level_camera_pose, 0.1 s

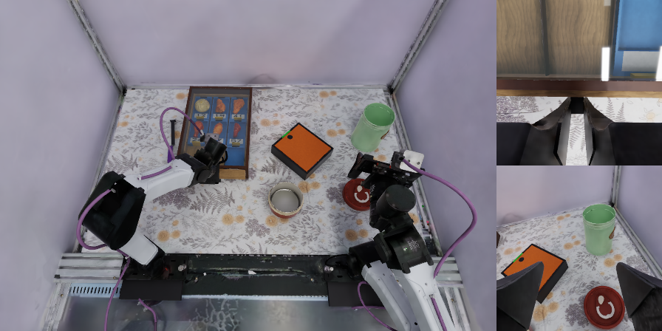R 321 675 395, 23 3 97, 97 10 -24, 87. L -145 910 472, 1 84 54, 100 1 -4, 14. Camera 966, -2 87 49, 100 2 0
R580669349523503597597510476087 L464728368501584554600501496014

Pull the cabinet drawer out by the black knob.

L463728358501585553600501497000
